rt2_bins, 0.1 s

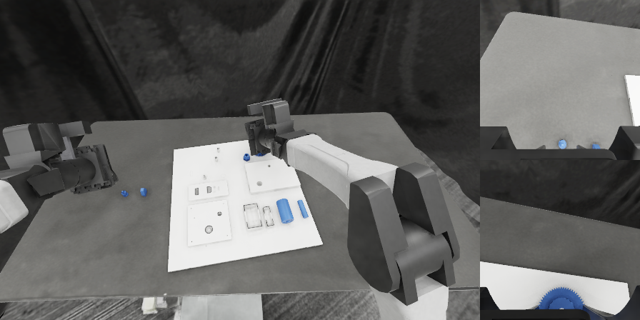R 604 -96 30, 77 20 -61, 25 -97 0, 53. L 459 328 94, 70 11 -70, 17 -99 0, 38. Camera 157 -11 544, 61 -2 -79, -6 -100 -2

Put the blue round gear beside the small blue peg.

0 128 127 128 128 128 128 219 128 128 128 128 128 128 124
